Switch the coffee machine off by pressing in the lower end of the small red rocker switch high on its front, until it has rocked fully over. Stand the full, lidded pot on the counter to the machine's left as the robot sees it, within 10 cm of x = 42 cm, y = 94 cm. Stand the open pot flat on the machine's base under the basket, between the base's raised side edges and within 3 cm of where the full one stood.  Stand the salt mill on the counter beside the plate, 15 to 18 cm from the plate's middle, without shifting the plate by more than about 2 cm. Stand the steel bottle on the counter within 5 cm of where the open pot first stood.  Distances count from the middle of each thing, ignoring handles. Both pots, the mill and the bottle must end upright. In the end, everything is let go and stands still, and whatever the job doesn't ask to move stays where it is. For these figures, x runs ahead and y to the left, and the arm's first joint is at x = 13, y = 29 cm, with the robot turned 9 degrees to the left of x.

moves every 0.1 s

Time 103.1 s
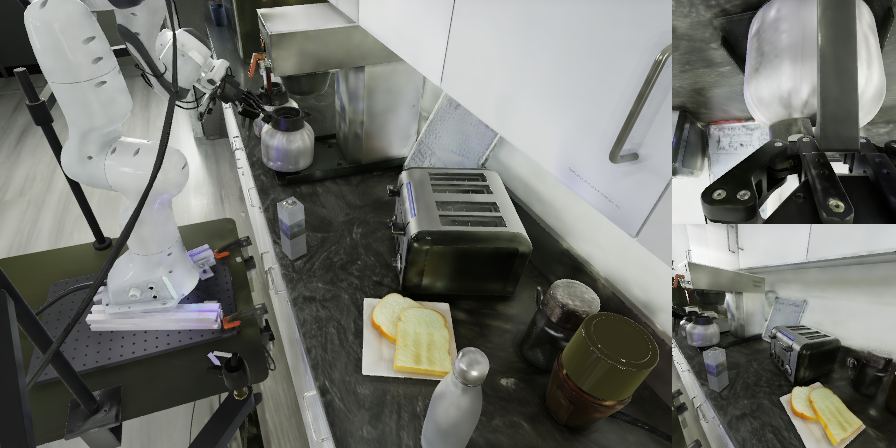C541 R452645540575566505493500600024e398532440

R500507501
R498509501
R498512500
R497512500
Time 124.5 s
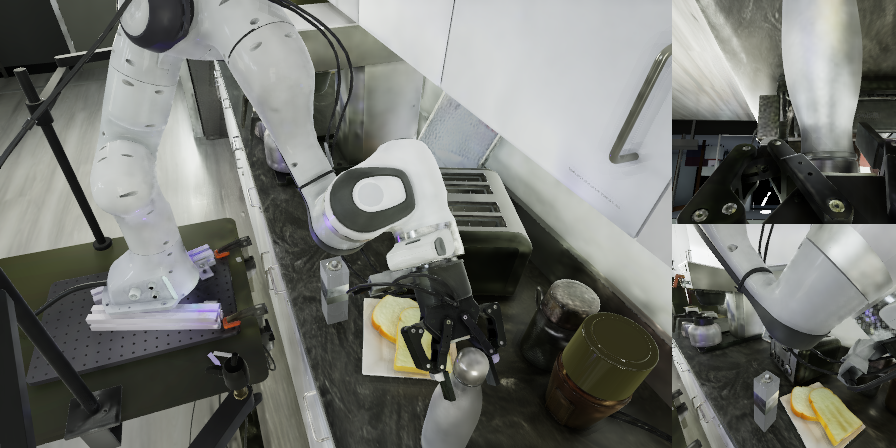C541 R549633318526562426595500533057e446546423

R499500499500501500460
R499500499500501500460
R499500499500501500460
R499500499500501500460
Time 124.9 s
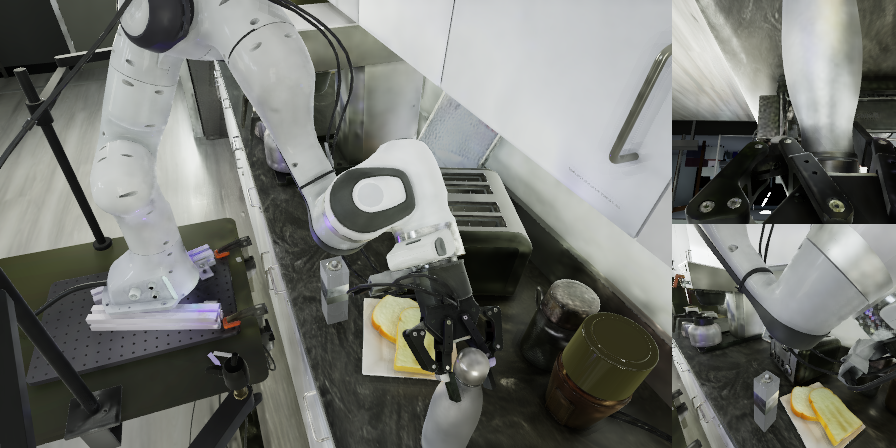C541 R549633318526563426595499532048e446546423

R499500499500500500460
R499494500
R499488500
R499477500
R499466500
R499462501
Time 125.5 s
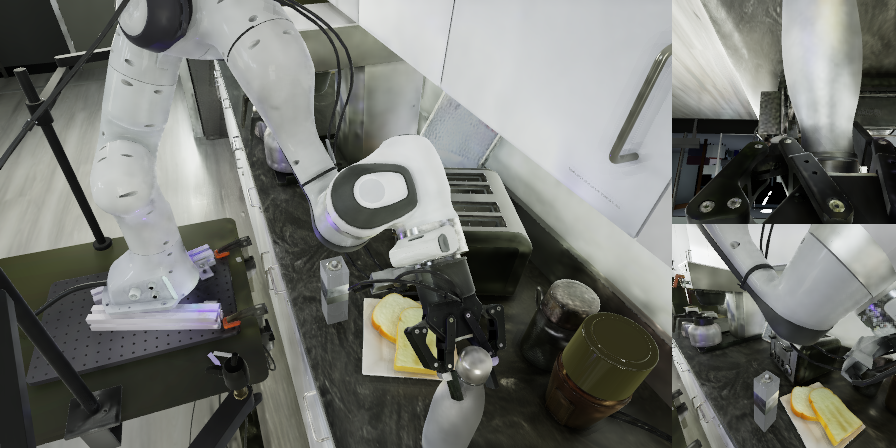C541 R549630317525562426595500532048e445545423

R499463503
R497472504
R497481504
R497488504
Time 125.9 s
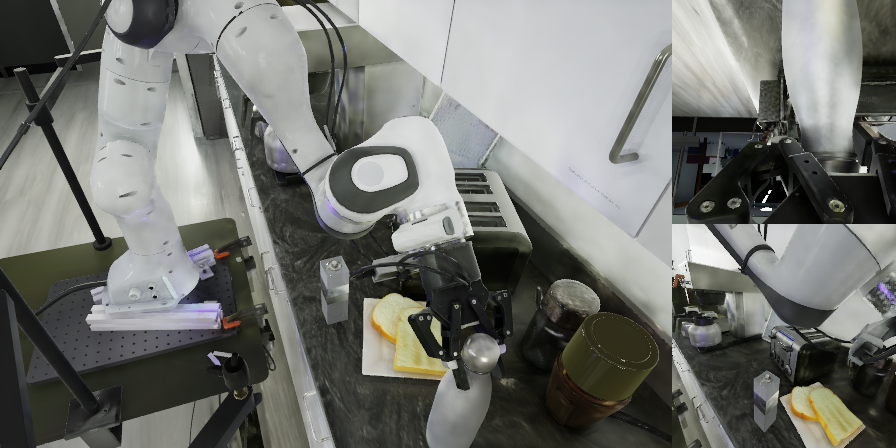C541 R549624317525562426595500532048e442543422

R497492504
R497493504
R497493503
R497493503
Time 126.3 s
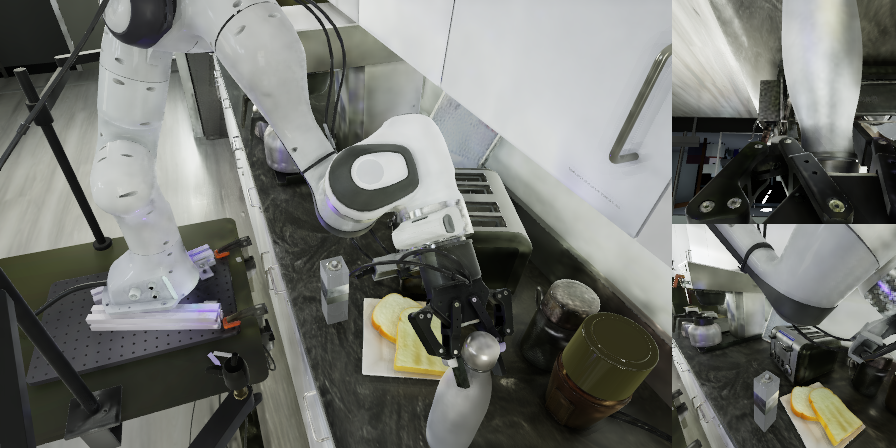C541 R549623317525562426595500532048e441543422

R497494503
R497497503
R498500503
R498503502
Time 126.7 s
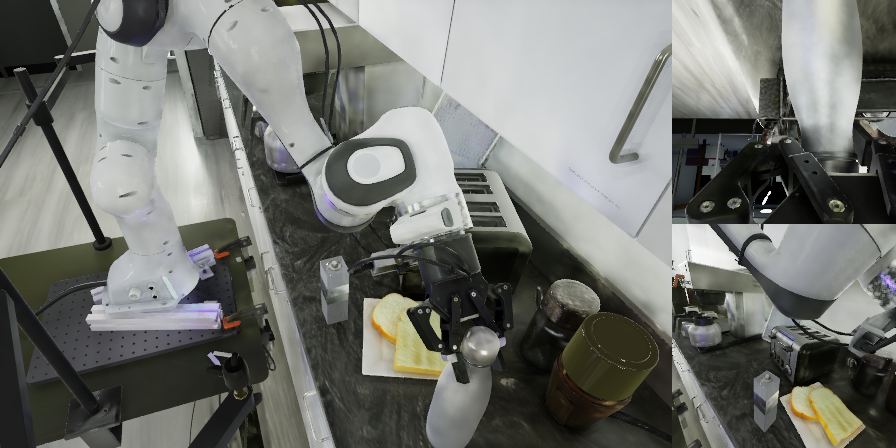C541 R549621318526563426595499532048e439542421

R499503501
R500502501
hold
hold
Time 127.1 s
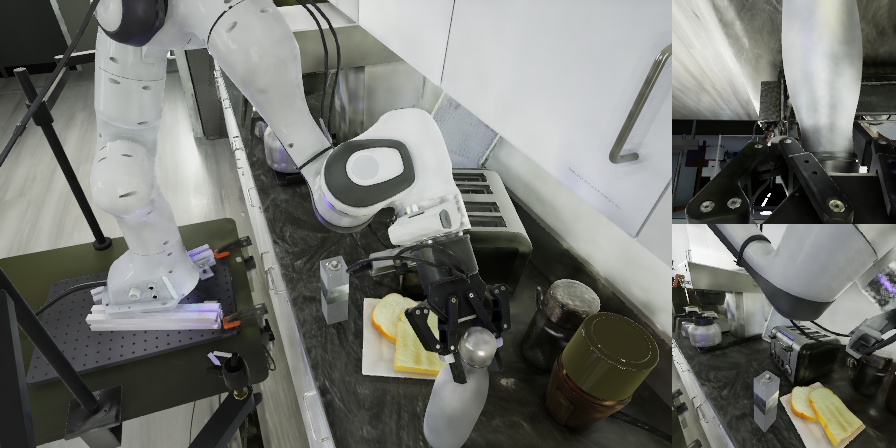C541 R548622319526563427595499532048e439541422

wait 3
R500499498
R498494505
R496489512499499500490
R492479526499497500490
R487471539500496499490
R480462554501495499490
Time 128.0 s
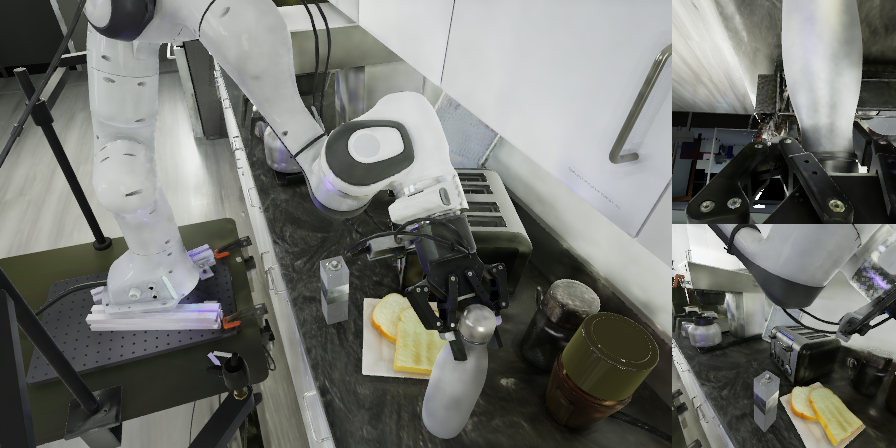C541 R548616325527561425593502535048e432539422

R475457565502493498490
R471456572504492498490
R469457575505491498490
R468458578505490498490
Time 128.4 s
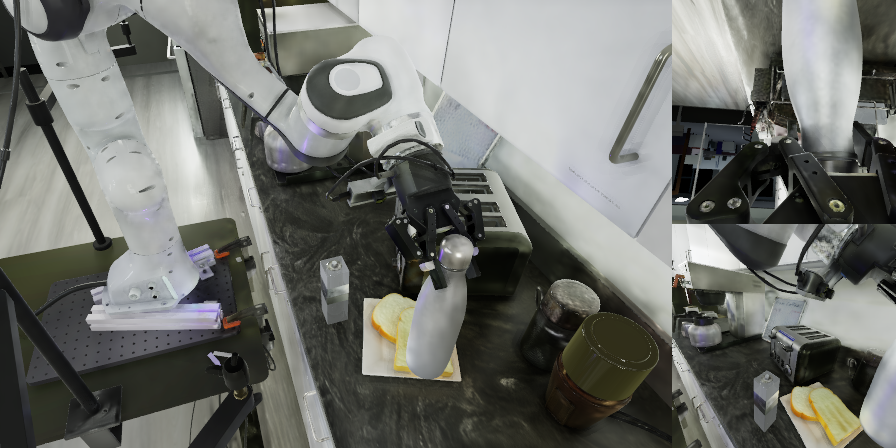C541 R542603344531561427591503541048e411533414

R468458579504489498490
R469460579503489498490
R469462579502488499490
R469467578501488500490
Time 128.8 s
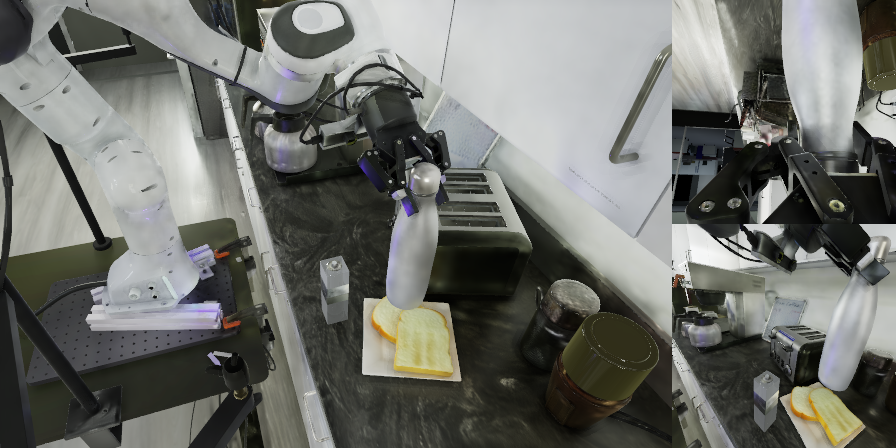C541 R534590367539562432587500549048e391534404

R469471578501488500490
R468479580501488501490
R467486581501488501490
R465500582502487502490
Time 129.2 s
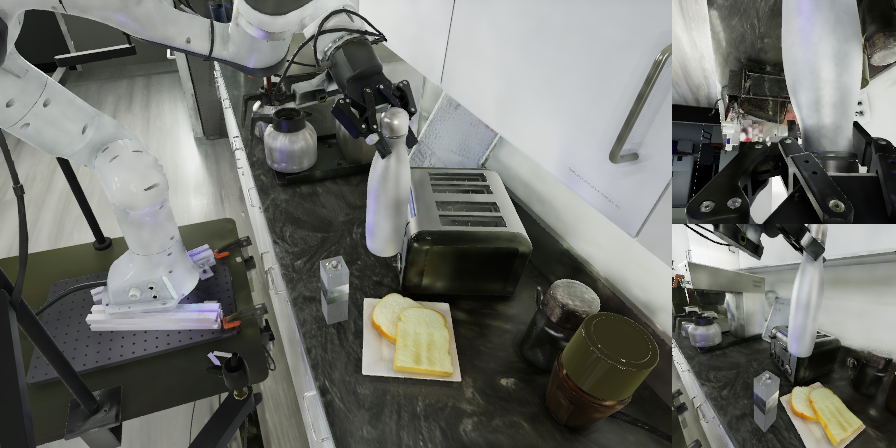C541 R526582390547561436581499559048e380537398

R464510582502487502490
R463522580502487502490
R462530578502487502490
R461537575502488501490
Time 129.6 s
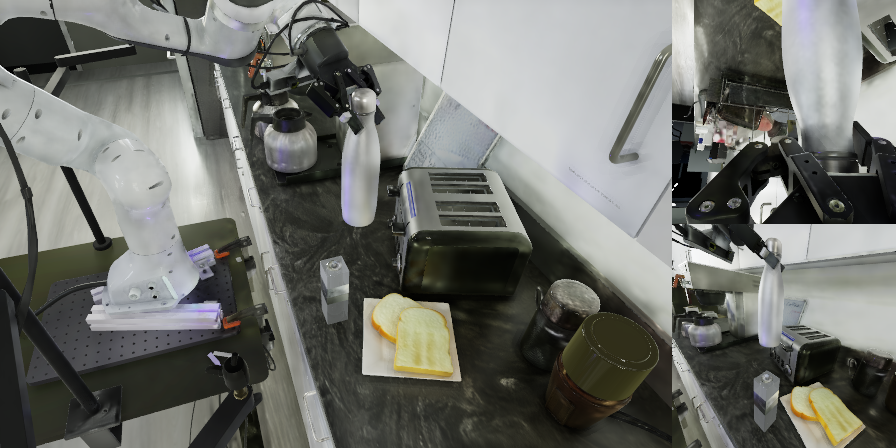C541 R516585413555561443571501570048e374540394

R460541573503488501490
R460544571503488501490
R460545570503488501490
R460547569503488501490
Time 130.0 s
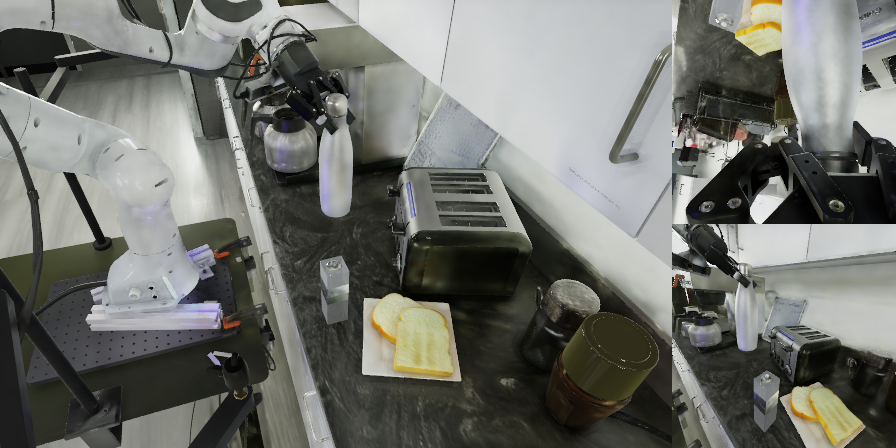C541 R504597434562562451562501579048e372543391

R461549568503488500490
R462550568503488500490
R463552568503488501490
R465551565503488501490
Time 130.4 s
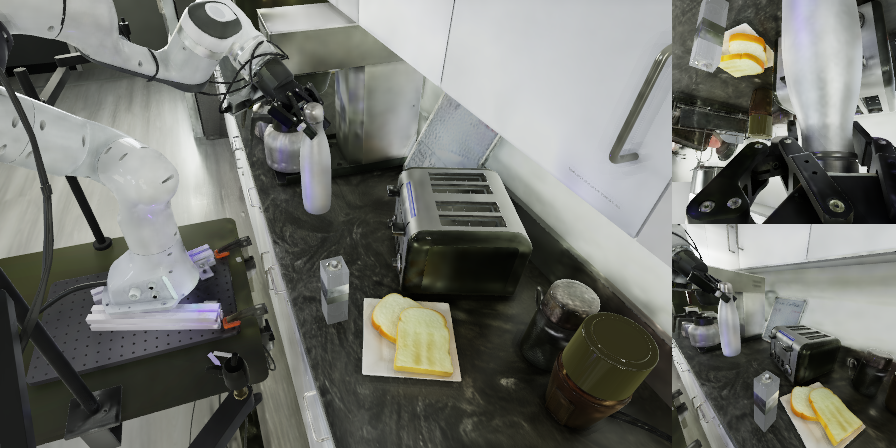C541 R493610452568561459551501586048e374543389

R467551563503489502490
R474550553503492502490
R479549544503494503490
R487545529502497503490
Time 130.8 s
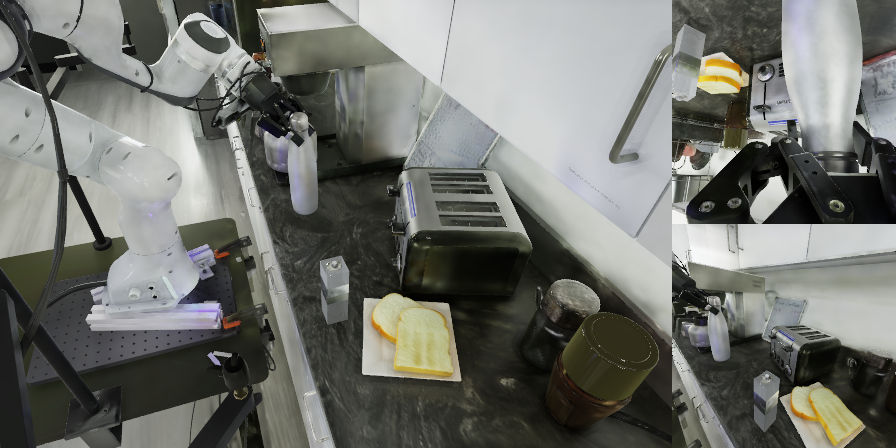C541 R485622466572561467542500591048e378540392

R493540519502499503490
R497529512
R500518509
R501511508
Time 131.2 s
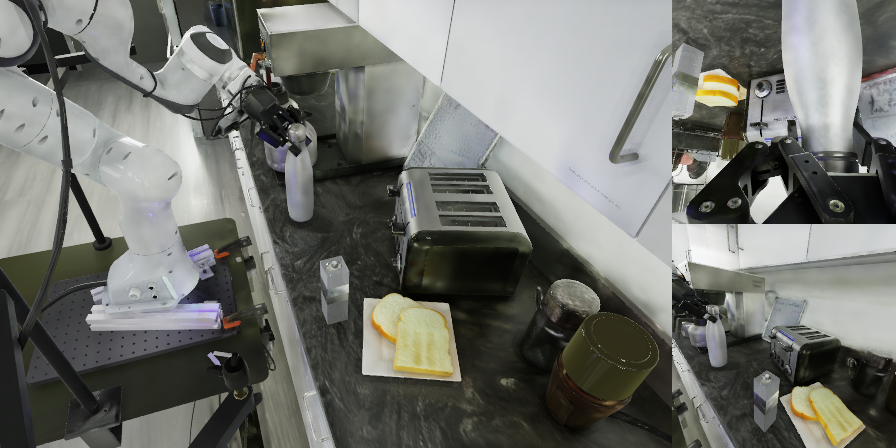C541 R483629468571563467541501591048e380538397

R502507507
R502506507
R502506507
R502508506
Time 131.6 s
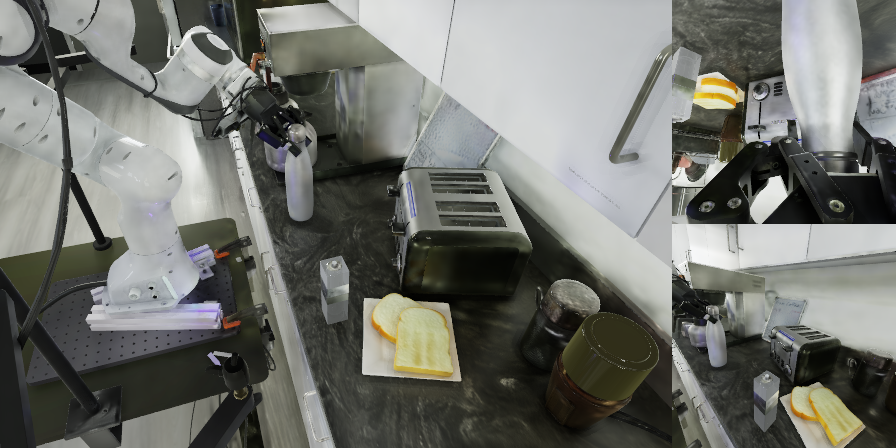C541 R483630469571563468541500591048e381537397

R502509504
R502509502
R502508500
R502506499
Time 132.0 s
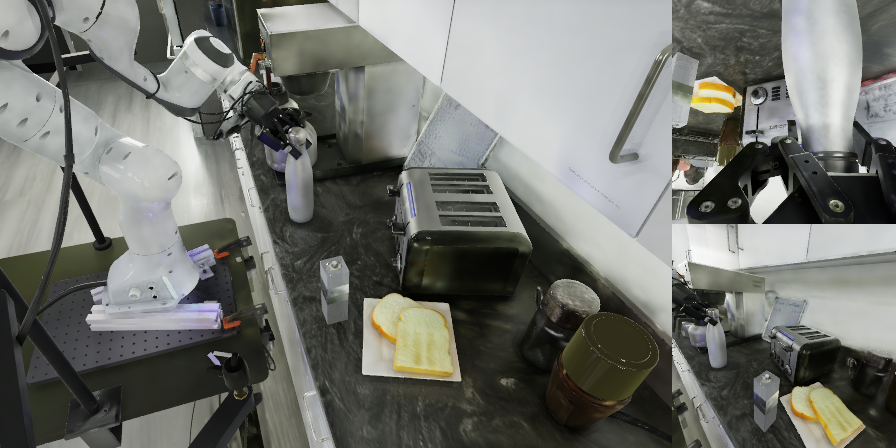C541 R483632470571563469541500591048e382536399

R502503499
R502502499500500500527
R502500498500500500527
R502500498500500499527
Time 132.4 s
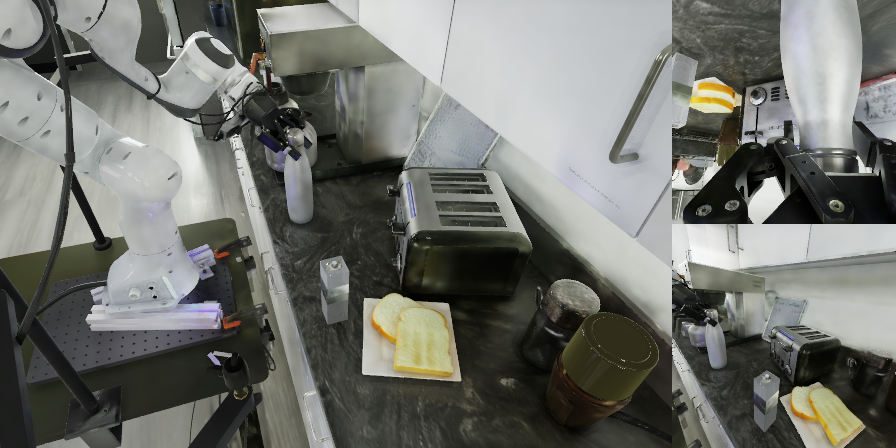C541 R483633470571563469541500591058e383536400

R502501498500500500521e502500498
R501501498501501500512e503500498
R500502498
R500503498
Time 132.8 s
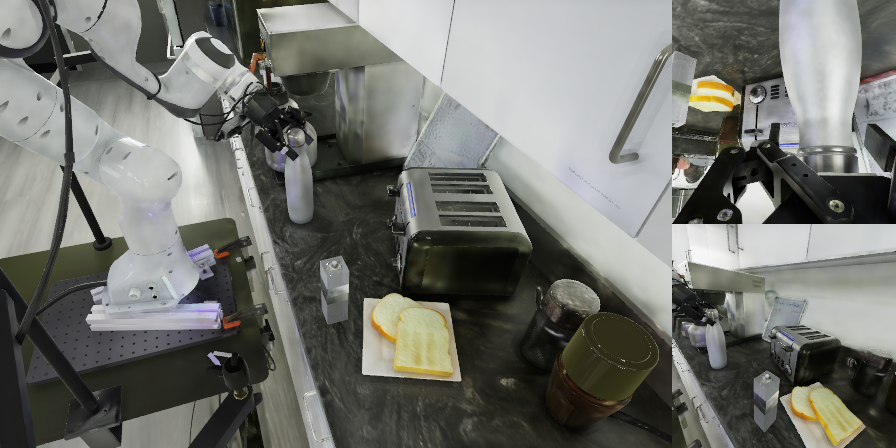C541 R484632470571562468541499591074e382536400

R499502499
R499502499
R499502500
R498501501
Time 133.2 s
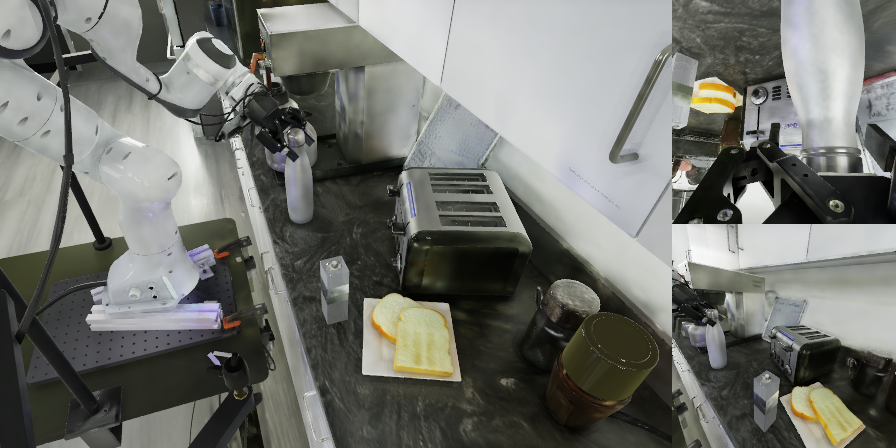C541 R484633470571563468542499591074e383536400

R498501501
R498501501
hold
hold
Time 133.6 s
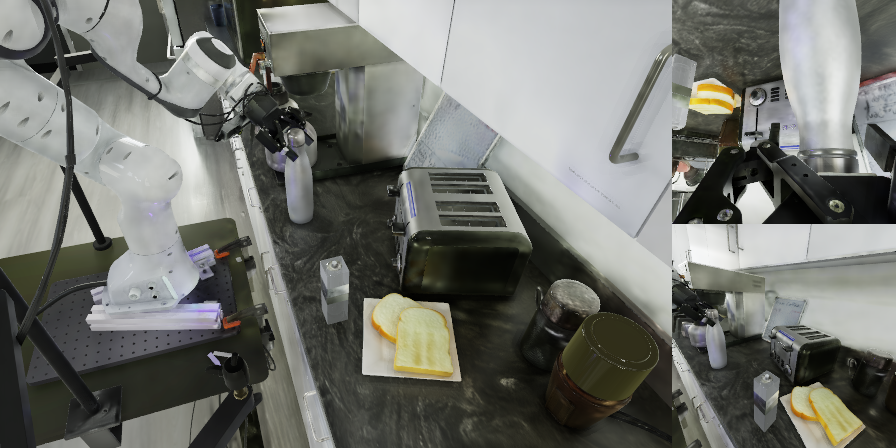C541 R484633470571563469541499591074e383536399

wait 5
R493493502
R487487506
R473474512
R460464518
R451456522
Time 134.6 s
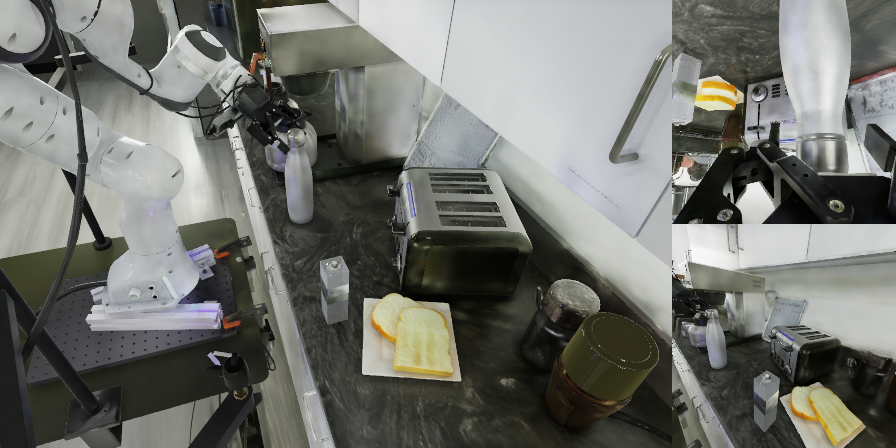C541 R477628473572562468542498591074e383537396

R448453523
R455460518
R464468514499499503500
R477480507498499504500
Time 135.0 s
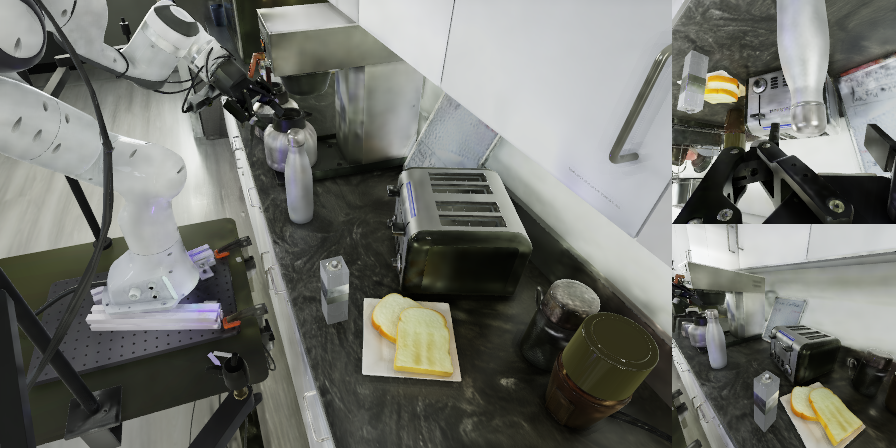C541 R466616479573561470541496591074e382540390

R485490503498500504500
R491495501498500504500
R492498501498500504500
R492498501498500504500
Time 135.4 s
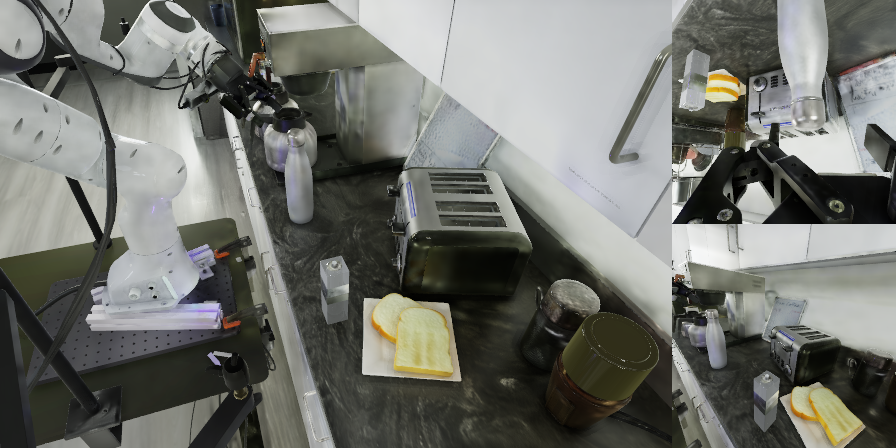C541 R464615479573562470541496591074e381540390

R492498501498500504500
R494497501498500503500
R497497501
hold
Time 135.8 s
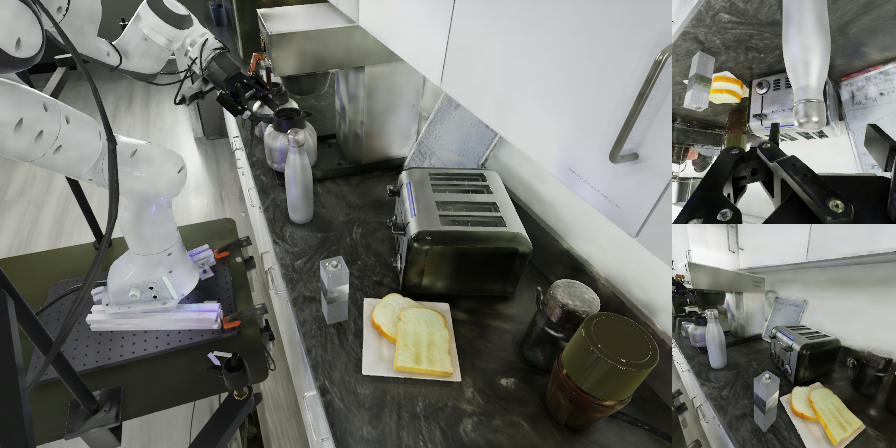C541 R462614479571563469541499591074e381540390

hold
R502501499
R502501499
hold
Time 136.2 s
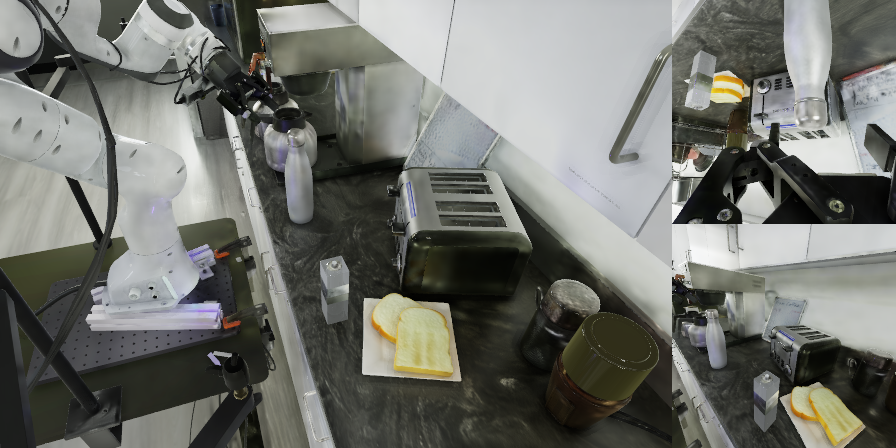C541 R463614479571563468541499591074e381540390

hold
hold
R500501501
hold
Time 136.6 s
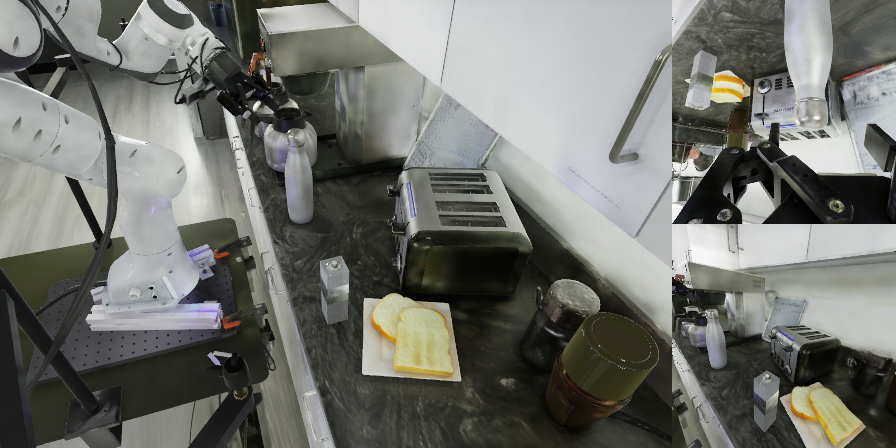C541 R463614479571563468541500591074e381540390

hold
hold
hold
hold
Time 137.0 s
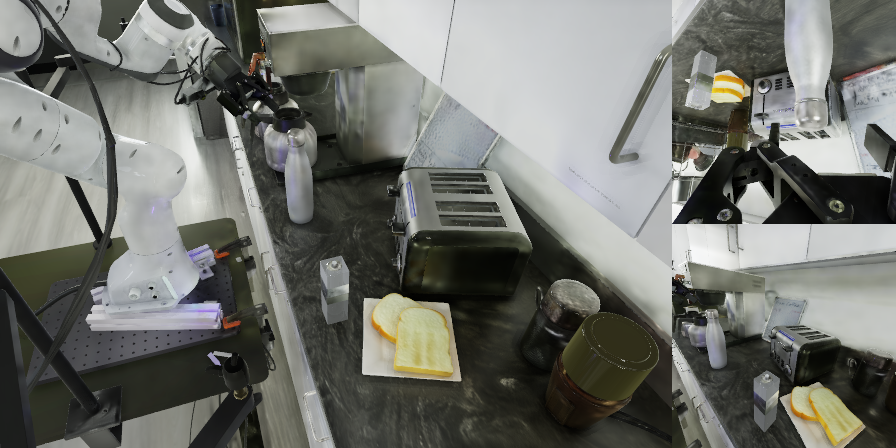C541 R463614479571563468541500591074e381540390

hold
hold
hold
hold
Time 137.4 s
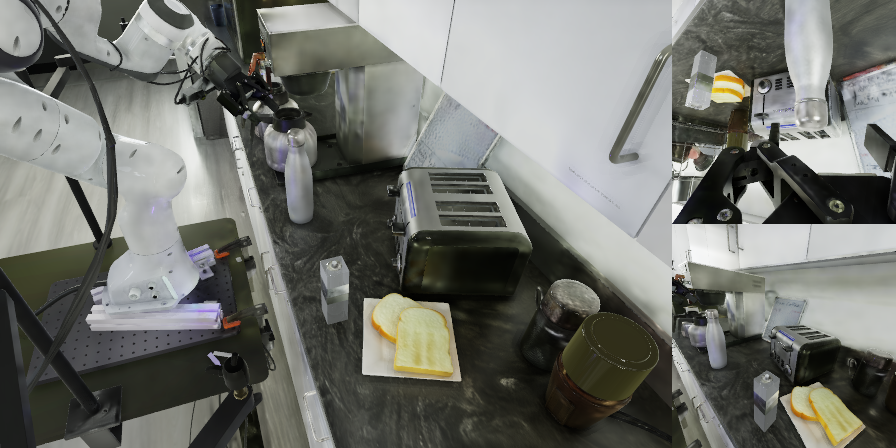C541 R463614479571563468541500591074e381540390

done
